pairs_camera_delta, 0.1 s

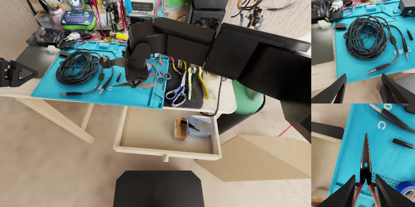R -82 -78 503, -25 52 82, -21 -85 48, 34. L -398 -99 424, 20 -19 96, 95 26 -14, 59. Base. Camera 464, 0 -50 -87

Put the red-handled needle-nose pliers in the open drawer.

R: position x=+12 y=+33 z=-19 rotation rx=-0.3 ry=-1.2 rz=-0.2 grip=-34 | L: position x=+0 y=+0 z=+0 rotation rx=+0.1 ry=+0.0 rz=+0.1 grip=+1
